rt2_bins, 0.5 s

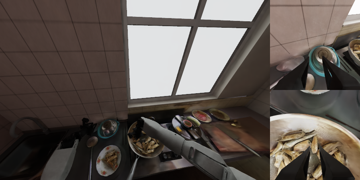R 542 54 79, -17 27 -95, 85 53 0, 27. L 580 433 251, 90 -24 -37, -26 -97 1, 39. Base. Camera 149 61 870, 86 0 -51, -1 -100 0

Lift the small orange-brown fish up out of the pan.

0 129 128 122 128 128 127 181 128 128 128 128 128 128 141 128 128 128
